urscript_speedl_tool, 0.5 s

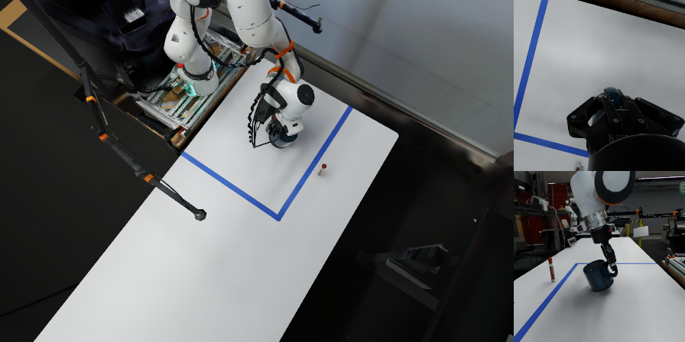R 59 1221 564, -30 95 11, 34 0 94, 26. Camera 1310, 0 96 29, 100 0 0

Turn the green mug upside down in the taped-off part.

speedl(in_tool([0.016, 0.023, 0.039, -0.03, -0.32, 0.21]), a=5)
rq_move(255)
